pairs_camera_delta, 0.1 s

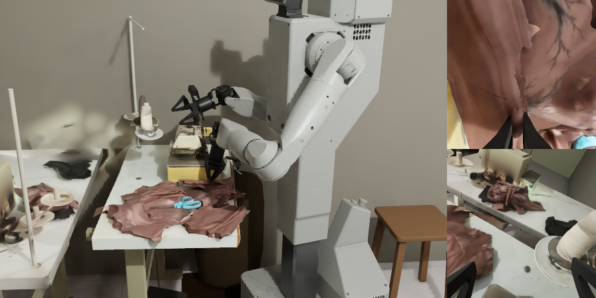R -183 -134 2094, -90 41 -17, -41 -60 69, 89. L -51 123 2087, -22 94 28, 23 33 -92, 9. Camera 886, 0 -94 -34

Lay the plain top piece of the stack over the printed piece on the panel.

R: rotation rx=+0.0 ry=+0.0 rz=+0.1 | L: position x=-1 y=-2 z=+1 rotation rx=+1.0 ry=+0.0 rz=+0.6 grip=-9
